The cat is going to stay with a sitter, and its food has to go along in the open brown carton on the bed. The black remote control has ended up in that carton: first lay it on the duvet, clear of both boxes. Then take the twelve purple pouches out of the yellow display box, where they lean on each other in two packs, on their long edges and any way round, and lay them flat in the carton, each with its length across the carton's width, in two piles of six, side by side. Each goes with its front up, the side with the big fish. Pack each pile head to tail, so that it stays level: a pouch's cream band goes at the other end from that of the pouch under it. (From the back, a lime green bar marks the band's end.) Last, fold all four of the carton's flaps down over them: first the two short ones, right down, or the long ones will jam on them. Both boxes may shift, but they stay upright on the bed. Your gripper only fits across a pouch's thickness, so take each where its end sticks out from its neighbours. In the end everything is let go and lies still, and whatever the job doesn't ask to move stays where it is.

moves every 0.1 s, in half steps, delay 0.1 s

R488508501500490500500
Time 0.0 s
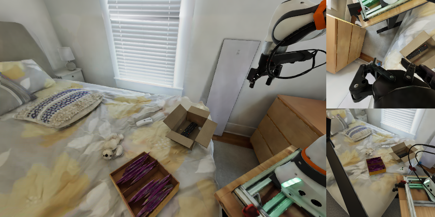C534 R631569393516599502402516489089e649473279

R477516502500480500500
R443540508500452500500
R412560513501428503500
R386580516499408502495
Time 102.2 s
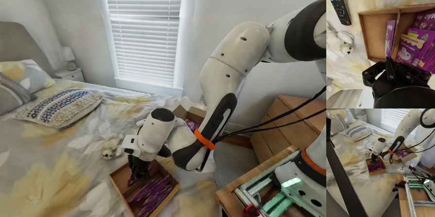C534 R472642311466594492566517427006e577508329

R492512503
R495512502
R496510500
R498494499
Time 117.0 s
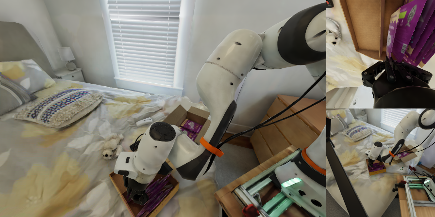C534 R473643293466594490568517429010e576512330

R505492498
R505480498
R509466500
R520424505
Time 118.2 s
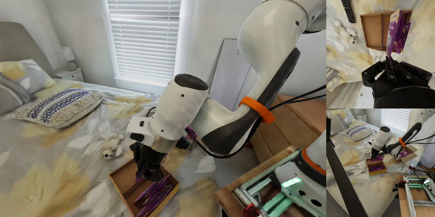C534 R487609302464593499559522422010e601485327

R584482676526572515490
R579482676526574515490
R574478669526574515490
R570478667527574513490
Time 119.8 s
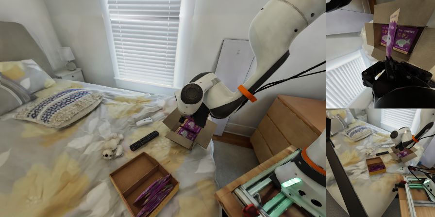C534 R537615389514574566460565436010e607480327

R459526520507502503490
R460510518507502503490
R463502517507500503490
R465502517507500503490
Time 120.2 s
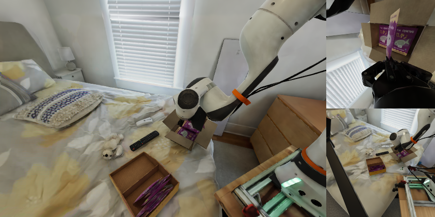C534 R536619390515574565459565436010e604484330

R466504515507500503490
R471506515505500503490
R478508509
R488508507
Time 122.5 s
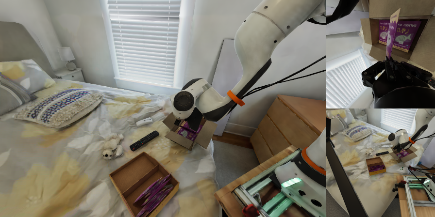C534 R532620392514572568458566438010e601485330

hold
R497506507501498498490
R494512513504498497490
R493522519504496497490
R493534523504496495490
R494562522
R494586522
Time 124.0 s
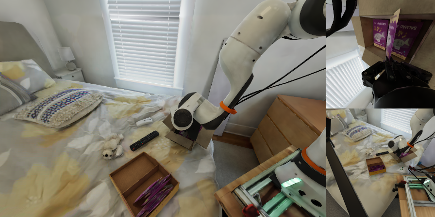C534 R533637393514571569461568438010e593495336

R488518512
R488518512
R489516510
R490514506
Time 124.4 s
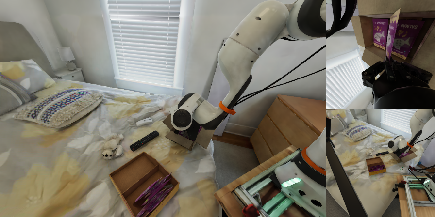C534 R532638394514570570461569439010e591496337

R494508504500500500518
R497504501500500500518
R498498499499500502518
R501496498499500502509
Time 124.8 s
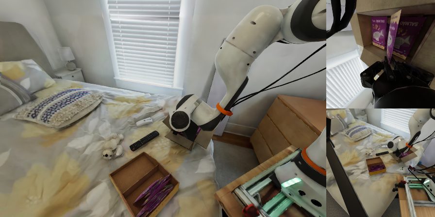C534 R531639395514570570461569439023e590497337

R504496497
R504496497
R504496497
R504496497
R505496498
R505496498
R505496498
R498482490
R492468480
R491430478
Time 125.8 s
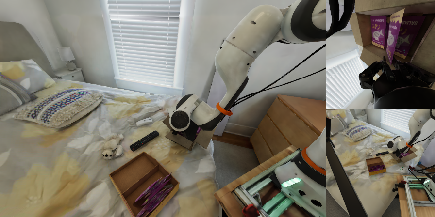C534 R530639395513571570460568439028e591497336

R493396474
R493378459497494496500
R493370446495488497500
R478404398487470500500
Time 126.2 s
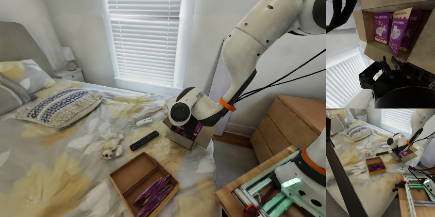C534 R526624392509570570460567438028e596490332

R462442357479454501500
R449476324474442503500
R442496312472436502500
R433502312475432501505
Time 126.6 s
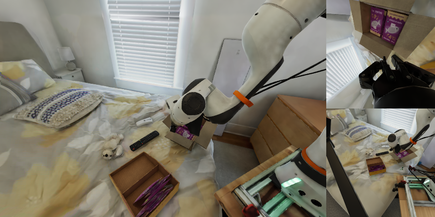C534 R516617369489578561475557422028e603482325

R429504317475430501505
R423504319474428499506
R420504321475428497500
R417504322476428495500
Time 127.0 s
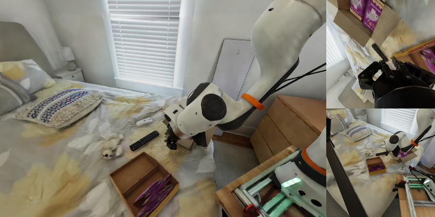C534 R505618340468586541505544411035e604481321

R412510320474430494500
R405516316473430491500
R396520314472430489500
R394528320471432486505
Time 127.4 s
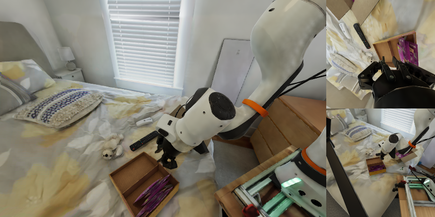C534 R497617317461590520534535413035e601482321

R394536324471434486505
R409564363475448488500
R424590401478462490500
R446594447485478490500
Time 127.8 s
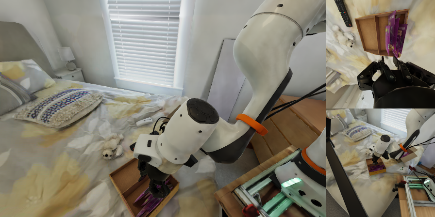C534 R486622290463593497563523426040e591492327

R458586471490488493500
R466556483493494497500
R469530491
R471512495
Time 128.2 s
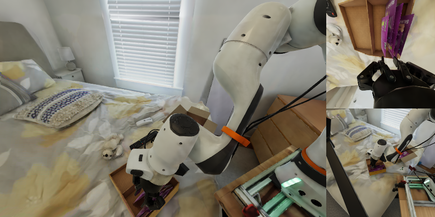C534 R484632287467594491567517427040e584500331

R472504498
R476502499
R480504499
R487508498
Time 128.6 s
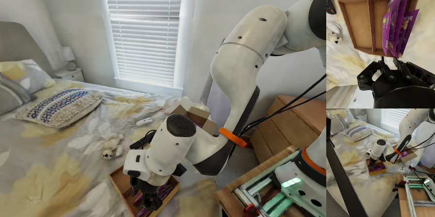C534 R481632287466594491567517428040e583502331

R494508499
R500506500
hold
hold
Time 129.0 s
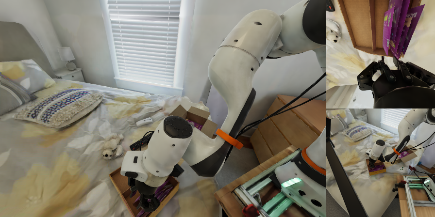C534 R480633286466594490568517428040e582503331

R503496504
R503496504
R504496502
R504496502
R504496502
R504496502
R502496501
R502496501
R502496501
R502496501
R503496499
R503498499
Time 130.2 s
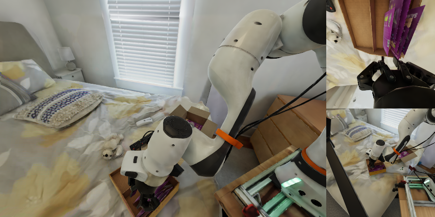C534 R480633287466594491568517428040e582503331

R504500497
R504500497
R504500497
R501512498
R497526501500502500500
R494542504
R489558504
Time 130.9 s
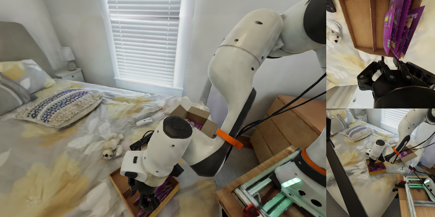C534 R480634287467594491568518429040e581504331

R481566502
R473568500
R470560497496502505500
R471550495494502504500
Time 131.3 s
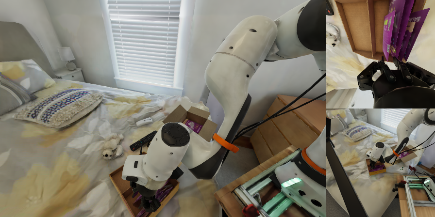C534 R480641289468595493567518428040e579506329

R470532501494500504500
R471516506496500505500
R471506510496500505481
R472500513496498505481
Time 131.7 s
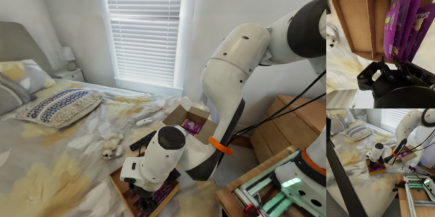C534 R478642289468594493567517427037e577509330

R477502511496498503484
R483506507495498502494
R498510513
R512512517
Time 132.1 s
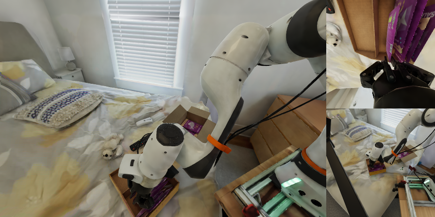C534 R477641291467594493567519428021e578509331

R517514519
R523514518
R517510511495498502480
R512506503496496503480
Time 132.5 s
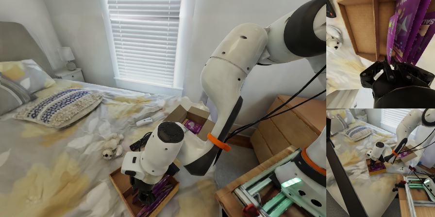C534 R479643294468594493566517427018e578509332

R506504501496496503482
R505504498496496503490
R505504498496496503491
R505504498496496503491
R505504498
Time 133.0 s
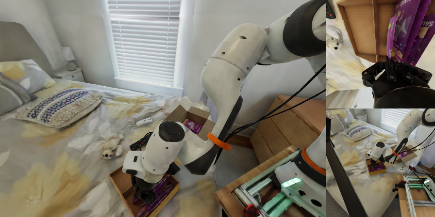C534 R479642294467594493566517427009e578509332

R504504500
R503504499
R502504501
R504482500
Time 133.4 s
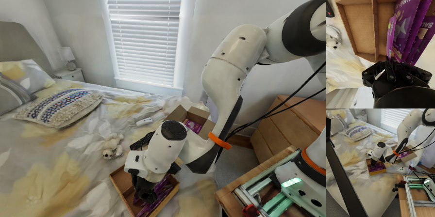C534 R479642294466594491567517428009e579509333

R504460500
R515400496
R524344492
R541308498502506496491
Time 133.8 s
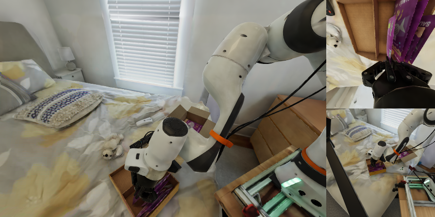C534 R479635292465593488567516428009e584504335

R558298508506508492491
R586344561503524479491
R607396610498538468491
R620448660487552458491
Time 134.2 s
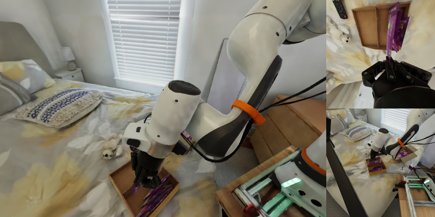C534 R486609296469595489561511422009e599491337

R622480688477560456491
R619492695467564457491
R613494690461564461491
R606490680456562467491e584502556
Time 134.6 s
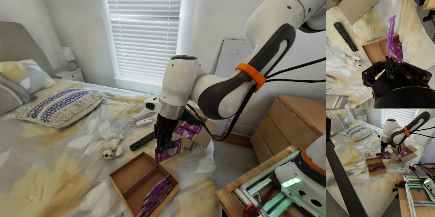C534 R504608329486598486533491406009e615485343

R598486670453562477491e581510557
R589482665451560487491
R581480668451560496491
R575478672453560506491
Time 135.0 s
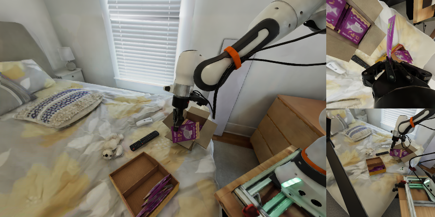C534 R523610359489595471500471404009e628486351

R569478674453560515491
R568480677456560523491
R566480681460562527491
R563484682465562532491e596560555
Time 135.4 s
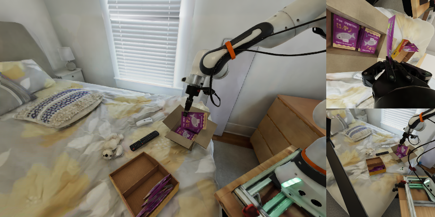C534 R539610388471588462473455415009e644490359

R561486683466562534491
R540516651474550532491
R520546619478540527491
R491556569483524521491
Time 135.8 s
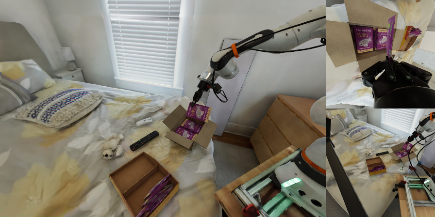C534 R552612411453580464458443429009e656497364

R468554534488514516491
R459530516492506512491
R459508511495502506491
R464494514
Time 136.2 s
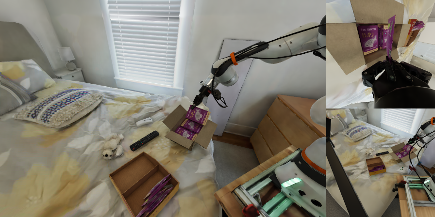C534 R553621415445575464456437436009e660506370

R472486516
R477486516
R480488513
R482492509
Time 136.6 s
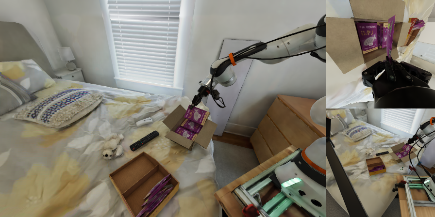C534 R551621416445575464457437435009e659507370

R488494503
R494496499
hold
hold
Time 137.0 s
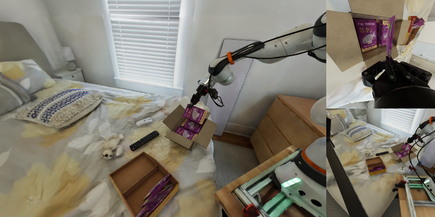C534 R549620417444575463457436436009e657507371

hold
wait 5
R498510504501502498491
R495522506502504496491
R494548508503506495491
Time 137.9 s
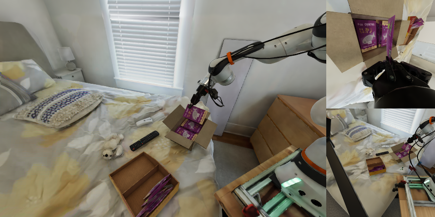C534 R549620417444574463457436437009e657507371

R490574511503506493491
R489590508505504494491
R489598508504502495491
R493580505
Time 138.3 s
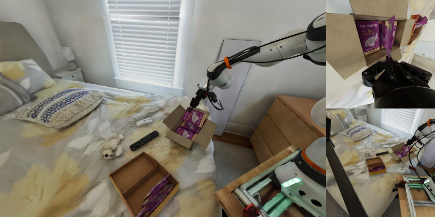C534 R549630417445575463453436439009e655511374

R497562507
R498538508507498499491
R499520511509498500491
R499512511510496498491
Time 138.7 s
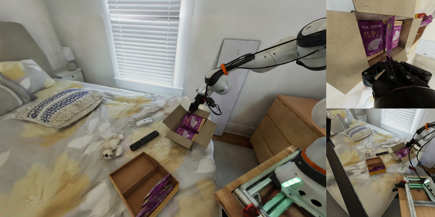C534 R549637416445575463453435440009e654516377

R499508511510496498491
R500508509510496498491
R498508508510496498491
R499508506507496499491
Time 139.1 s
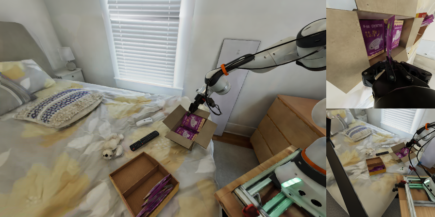C534 R549637417445575464453437439009e654516377

R499506502
R500506500503500499519
R502504501500500500519
R502502501500500500519
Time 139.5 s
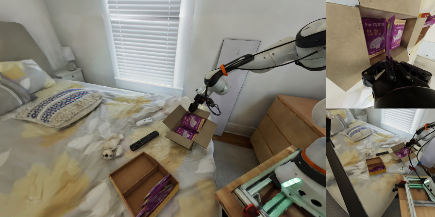C534 R549638418446576465453438437014e654516377

R503502499500500500510
hold
hold
hold
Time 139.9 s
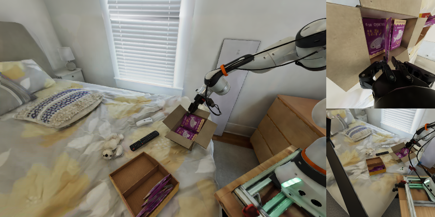C534 R549638418446577465453438437028e654516377

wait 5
R505486507
R512472517
R515432520
R515394519
R507370490500490496500
R502360463501484489500
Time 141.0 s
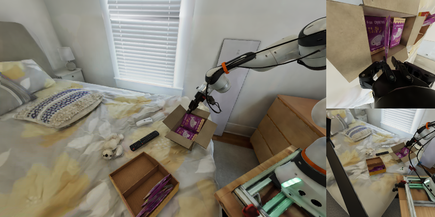C534 R550630421445576466455439435028e654512375

R484394404509464478500
R471434353516446468500
R462472313524432460500
R457494295532424458500
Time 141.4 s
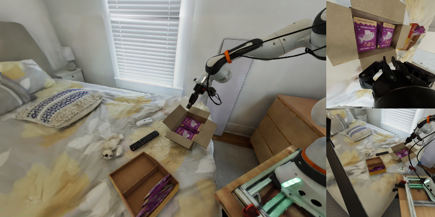C534 R545618410456581461465445425028e651503369

R459502296538424458505e374404410
R467502302543424461505e377410401
R473500312549426464506
R474500323553428468500
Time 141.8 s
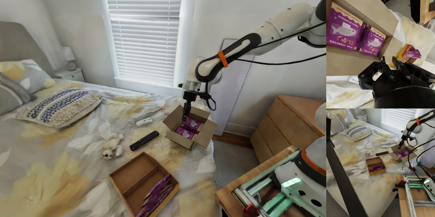C534 R533620375490593465497465406034e632493360

R472502329556430476500
R468502331556432480500
R467504335557434488500
R463504338557434492500
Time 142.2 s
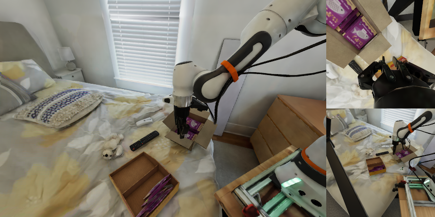C534 R526621349507599486528485405035e617487348

R459510345555438500505
R456516352554440504505
R468542391542456505500
R479566428531470504500
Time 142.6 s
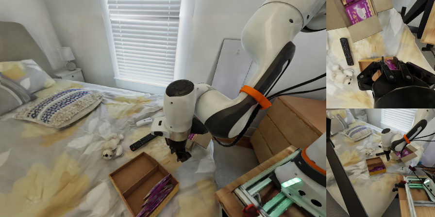C534 R518624322507599515560508420040e604486336

R492572471519488502500
R496570498509498500500
R495548511
R490526511
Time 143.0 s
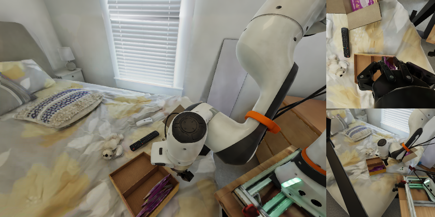C534 R518633315504596527569517430040e596490331

R488510507499506502500
R488502503501506503500
R491500500
R494500499
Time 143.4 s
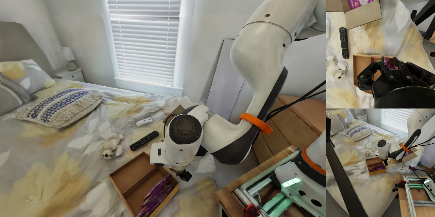C534 R517635316504596526568517429040e594491333

hold
hold
hold
hold
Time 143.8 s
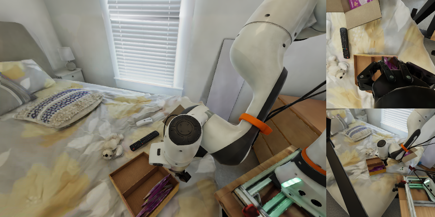C534 R516635315503596526567518428040e594492333

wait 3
R498508504
R496518505
R494530504
R490540502
R488544501
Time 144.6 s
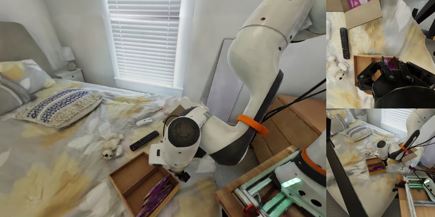C534 R515638316503596527567518428040e592494333

R487544500
R487534498
R490524497
R486514502
